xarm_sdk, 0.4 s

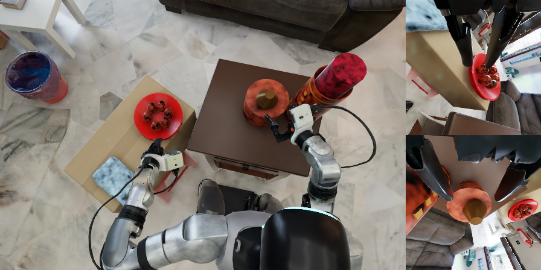R 350 -16 909, 72 52 -45, -59 81 -1, 78. L 206 324 813, 70 8 -71, 68 21 70, 24. Camera 55 148 1609, 26 6 -96, 20 -98 -1
right.set_servo_cartesian([350.2, -16.5, 908.7, -179.1, 63.3, -143.2])
right.set_gripper_position(850)
left.set_servo_cartesian([205.9, 324.0, 812.6, 135.3, 5.5, 101.7])
left.set_gripper_position(264)

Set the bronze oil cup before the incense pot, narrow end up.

right.set_servo_cartesian([352.1, -13.1, 907.0, -180.4, 61.9, -143.8])
left.set_servo_cartesian([198.6, 340.8, 812.8, 135.2, 2.3, 102.7])
left.set_gripper_position(266)
